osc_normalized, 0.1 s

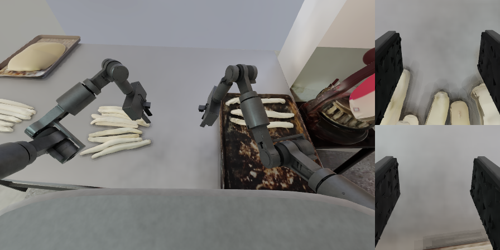R 572 -68 145, 6 25 -97, 98 -21 0, 40. L 593 219 147, 0 -25 -97, -100 0 0, 41. Base. Camera 63 -2 808, 59 2 -81, 1 -100 -1

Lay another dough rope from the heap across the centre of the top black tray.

[0.000, 0.000, 0.000, 0.000, 0.000, 0.000, 0.17, 0.000, 0.000, 0.000, 0.000, 0.000, 0.000, 0.12, -0.005, 0.030, 0.014]
